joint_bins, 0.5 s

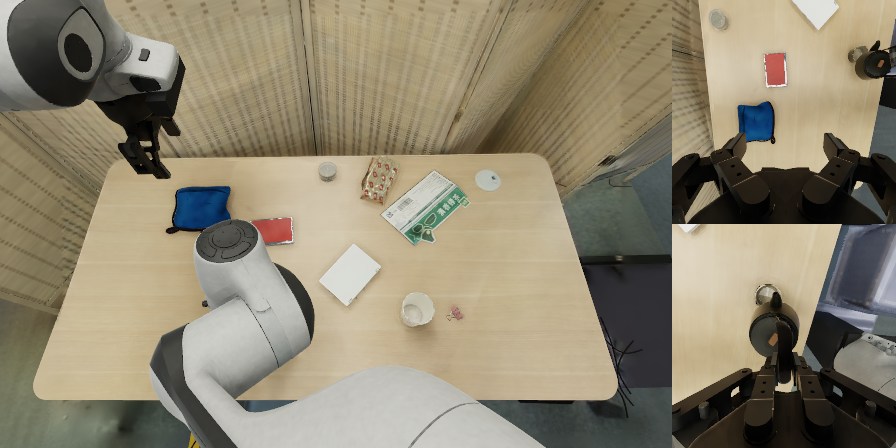R joints 31 -4 17 -137 21 131 70, 286 141 208, -20 16 -97, -97 -17 17, 14. L joints 1 2 -1 -99 0 100 45, 569 245 411, -1 0 -100, -100 2 1, 85. Camera 198 -36 872, 43 0 -90, -4 -100 -2

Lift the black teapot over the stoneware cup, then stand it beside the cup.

128 128 128 128 128 128 128 1 128 128 128 128 128 128 128 255
